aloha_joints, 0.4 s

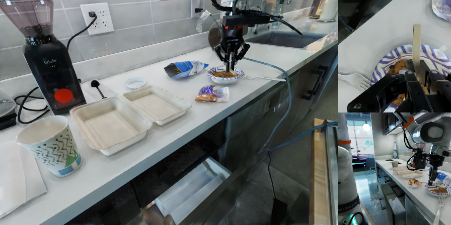R joints -12 1 -14 -133 5 127 23, 430 -187 68, -11 12 -99, 79 61 -1, 10. Camera 242 450 303, 52 -65 -56, -81 -58 -8
[-0.207, 0.020, -0.236, -2.327, 0.095, 2.211, 0.402, 0.12]

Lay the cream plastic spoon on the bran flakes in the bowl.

[-0.211, 0.059, -0.237, -2.310, 0.110, 2.247, 0.388, 0.01]
